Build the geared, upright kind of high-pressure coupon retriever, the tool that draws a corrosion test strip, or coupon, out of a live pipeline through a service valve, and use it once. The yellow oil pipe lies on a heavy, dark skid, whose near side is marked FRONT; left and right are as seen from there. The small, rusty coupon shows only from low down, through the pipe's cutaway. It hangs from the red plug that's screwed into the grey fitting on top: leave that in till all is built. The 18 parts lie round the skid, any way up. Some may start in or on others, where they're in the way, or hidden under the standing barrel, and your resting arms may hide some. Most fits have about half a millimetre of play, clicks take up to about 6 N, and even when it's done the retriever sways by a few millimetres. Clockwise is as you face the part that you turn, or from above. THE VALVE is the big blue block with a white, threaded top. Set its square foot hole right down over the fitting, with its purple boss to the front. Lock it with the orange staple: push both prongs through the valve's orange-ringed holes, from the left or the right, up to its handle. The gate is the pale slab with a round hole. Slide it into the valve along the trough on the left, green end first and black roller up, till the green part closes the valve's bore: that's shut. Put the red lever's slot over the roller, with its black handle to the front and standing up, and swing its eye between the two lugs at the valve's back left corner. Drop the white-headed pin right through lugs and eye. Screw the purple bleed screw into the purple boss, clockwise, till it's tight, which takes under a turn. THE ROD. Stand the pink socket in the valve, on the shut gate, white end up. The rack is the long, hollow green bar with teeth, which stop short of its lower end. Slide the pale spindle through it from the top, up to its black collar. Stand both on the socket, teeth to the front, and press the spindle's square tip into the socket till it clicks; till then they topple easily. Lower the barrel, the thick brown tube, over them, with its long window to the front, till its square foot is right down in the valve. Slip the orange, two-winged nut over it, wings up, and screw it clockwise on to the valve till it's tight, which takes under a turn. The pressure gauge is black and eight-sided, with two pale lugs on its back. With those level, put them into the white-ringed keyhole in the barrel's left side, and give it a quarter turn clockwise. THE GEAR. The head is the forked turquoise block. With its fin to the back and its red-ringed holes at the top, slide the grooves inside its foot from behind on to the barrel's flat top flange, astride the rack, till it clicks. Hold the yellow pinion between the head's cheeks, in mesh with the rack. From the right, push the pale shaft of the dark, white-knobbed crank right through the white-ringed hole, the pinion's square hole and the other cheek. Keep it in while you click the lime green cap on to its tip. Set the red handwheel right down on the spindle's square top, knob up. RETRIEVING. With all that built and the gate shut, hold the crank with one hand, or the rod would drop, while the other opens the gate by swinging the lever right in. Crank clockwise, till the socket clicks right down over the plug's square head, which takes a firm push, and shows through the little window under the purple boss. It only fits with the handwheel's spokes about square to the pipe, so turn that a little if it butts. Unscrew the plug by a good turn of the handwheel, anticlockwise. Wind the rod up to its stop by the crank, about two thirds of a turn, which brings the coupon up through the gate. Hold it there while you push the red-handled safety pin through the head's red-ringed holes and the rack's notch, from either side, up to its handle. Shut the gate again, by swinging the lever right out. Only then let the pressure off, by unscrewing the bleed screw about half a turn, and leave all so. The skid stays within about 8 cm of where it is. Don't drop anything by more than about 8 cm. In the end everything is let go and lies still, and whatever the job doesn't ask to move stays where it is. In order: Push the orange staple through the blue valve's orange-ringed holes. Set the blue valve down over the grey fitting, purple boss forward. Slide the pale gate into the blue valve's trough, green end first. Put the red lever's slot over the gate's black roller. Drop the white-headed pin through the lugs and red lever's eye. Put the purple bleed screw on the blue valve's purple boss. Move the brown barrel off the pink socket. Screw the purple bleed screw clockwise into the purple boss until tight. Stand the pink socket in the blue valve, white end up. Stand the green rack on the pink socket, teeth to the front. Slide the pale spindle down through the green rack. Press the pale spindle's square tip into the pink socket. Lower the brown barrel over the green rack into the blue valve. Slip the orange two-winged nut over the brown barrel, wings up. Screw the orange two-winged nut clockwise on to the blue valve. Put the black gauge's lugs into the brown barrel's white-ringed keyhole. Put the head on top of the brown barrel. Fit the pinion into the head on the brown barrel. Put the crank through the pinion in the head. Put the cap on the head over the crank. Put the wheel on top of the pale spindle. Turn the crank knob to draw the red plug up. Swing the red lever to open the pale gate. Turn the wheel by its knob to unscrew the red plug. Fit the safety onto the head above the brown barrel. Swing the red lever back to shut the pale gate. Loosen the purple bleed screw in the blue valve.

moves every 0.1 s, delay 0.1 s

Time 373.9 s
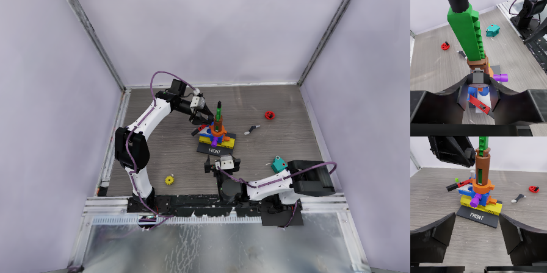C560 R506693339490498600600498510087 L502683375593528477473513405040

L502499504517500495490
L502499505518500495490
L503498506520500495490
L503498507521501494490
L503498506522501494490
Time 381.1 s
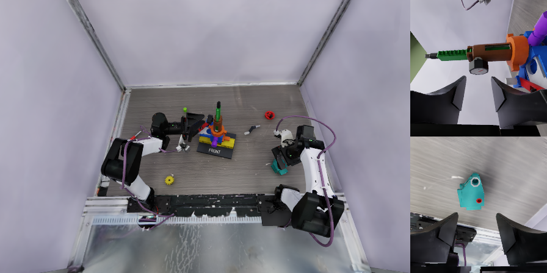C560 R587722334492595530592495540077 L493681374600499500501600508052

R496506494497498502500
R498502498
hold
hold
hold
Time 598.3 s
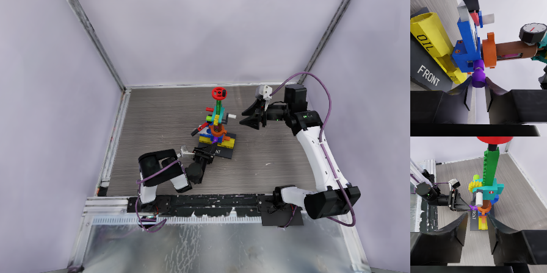C560 R527659360406523525525497597039 L503710360527499596514401495025

L500501500500500501518
L500500500500500501518
L500501500500500501517
hold
hold
hold
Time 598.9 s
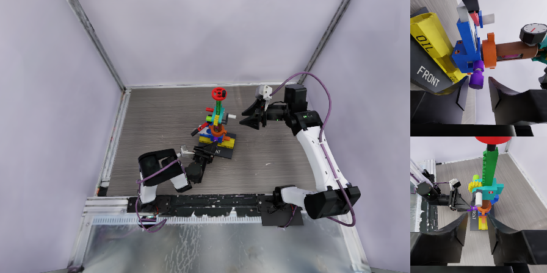C560 R527659360406523525525497597039 L503710360528499596514401495042

hold
L498501496501499505500
L497501493502499509500
L496501491503499512500
L495500489504499514500
L493499489504498515500
L492497489504498515500
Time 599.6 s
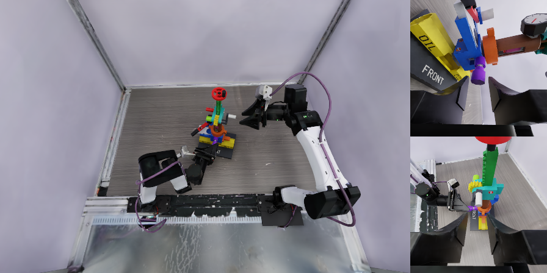C560 R527659360406523525525497597039 L503711358529500596523403493042

L492497489504498515500
L492499490504498515500
L492501493503498513500
L492503493503498513500
L492502492503498513500
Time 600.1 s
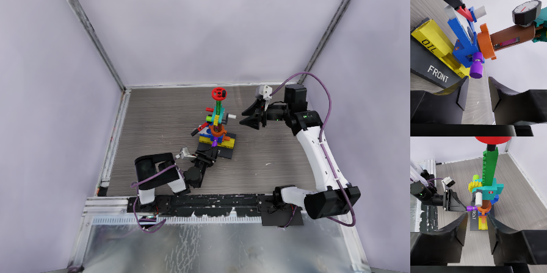C560 R527659360406523525525497597039 L502710354529499596536408488042

L493500492502498511500
L494499495502498508500
L494499498501498505500
L494501499500498504500
L495501499500499503500
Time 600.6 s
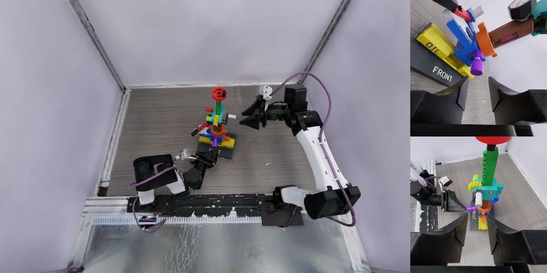C560 R527659360406523525525497597039 L501710353528499596544411486042

L495501499
L496500499
L498500499
hold
hold
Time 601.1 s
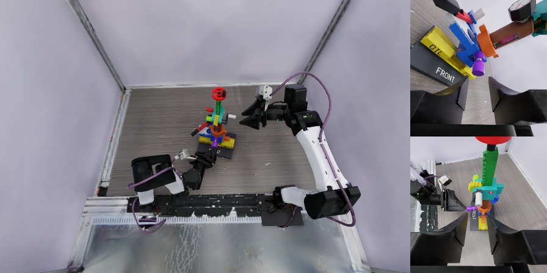C560 R527659360406523525525497597039 L500710353527499596546412486042

hold
hold
hold
hold
hold
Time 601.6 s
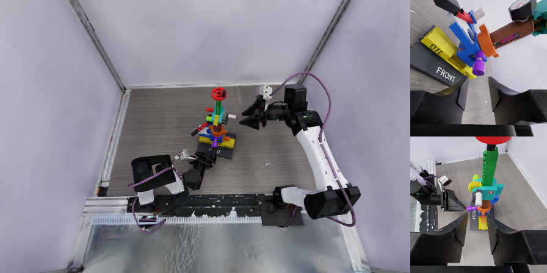C560 R527659360406523525525497597039 L500710352527500596546413486042

hold
hold
hold
hold
hold
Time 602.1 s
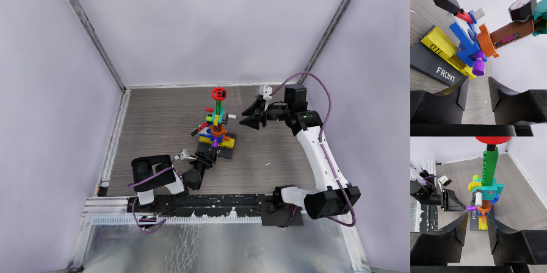C560 R527659360406523525525497597039 L500710352527500596546413486042

hold
hold
hold
hold
hold
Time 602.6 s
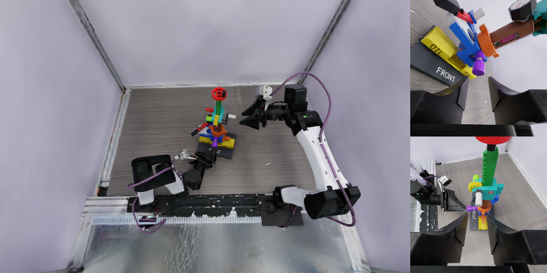C560 R527659360406523525525497597039 L500710352527500596546413486042

done
